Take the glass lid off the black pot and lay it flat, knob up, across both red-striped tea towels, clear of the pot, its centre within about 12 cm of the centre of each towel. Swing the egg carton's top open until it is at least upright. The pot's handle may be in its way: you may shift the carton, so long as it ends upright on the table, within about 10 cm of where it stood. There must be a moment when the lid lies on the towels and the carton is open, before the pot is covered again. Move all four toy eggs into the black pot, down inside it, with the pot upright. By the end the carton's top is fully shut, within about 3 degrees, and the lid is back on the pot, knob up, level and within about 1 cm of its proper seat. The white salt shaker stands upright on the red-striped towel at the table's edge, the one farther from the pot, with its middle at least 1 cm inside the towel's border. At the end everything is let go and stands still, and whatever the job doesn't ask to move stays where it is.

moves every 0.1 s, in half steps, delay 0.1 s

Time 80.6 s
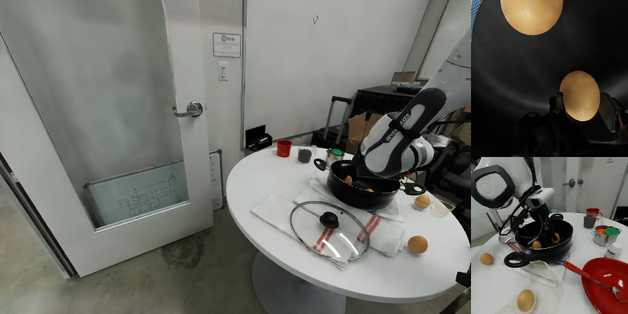C528 R625618421501593536401496513038e639472335

R501500494
R503500493
R503500495
R505500495
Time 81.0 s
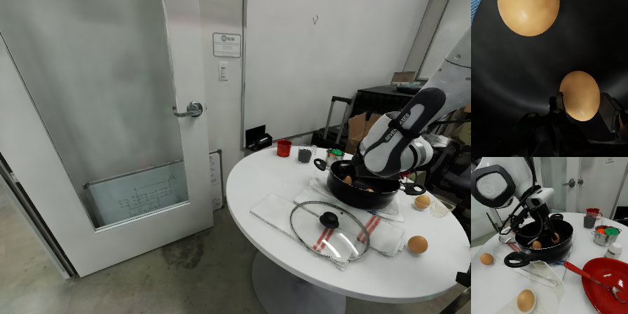C528 R625618421501593536401497512038e639472335

R506500497
R506500497
R506500497
R506500497
R506500497
R506500497
R506500497
R506500497
R506500497500500500518
R506500497500500500518
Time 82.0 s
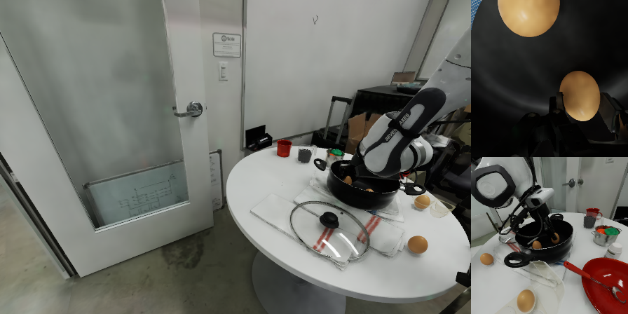C528 R625618421501593536401497512038e639472335

R506500497500500500518
R502496502502500500512
R495492507
R491490510
